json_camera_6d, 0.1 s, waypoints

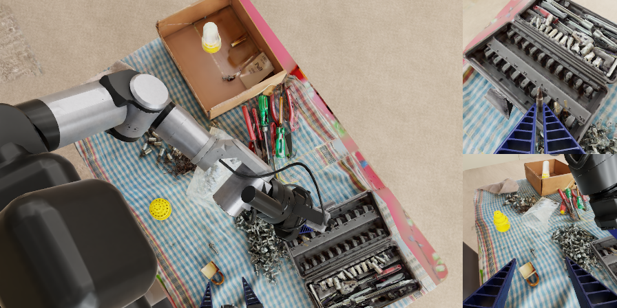R -11 282 1098, -13 -76 63, 99 -14 3, 73. L 191 175 1207, 62 42 66, -41 89 -18, 11. Camera 1274, 0 -20 -98
{"right": {"position": [-0.011, 0.282, 1.098], "rotation": [-0.063, -0.629, -0.774, 0.989, -0.141, 0.034], "gripper": 0.073}, "left": {"position": [0.191, 0.175, 1.207], "rotation": [0.668, 0.163, -0.726, -0.413, 0.893, -0.180], "gripper": 0.011}}

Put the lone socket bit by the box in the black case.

{"right": {"position": [-0.011, 0.283, 1.099], "rotation": [-0.067, -0.628, -0.775, 0.988, -0.149, 0.036], "gripper": 0.074}, "left": {"position": [0.199, 0.179, 1.216], "rotation": [0.669, 0.162, -0.725, -0.410, 0.895, -0.178], "gripper": 0.000}}
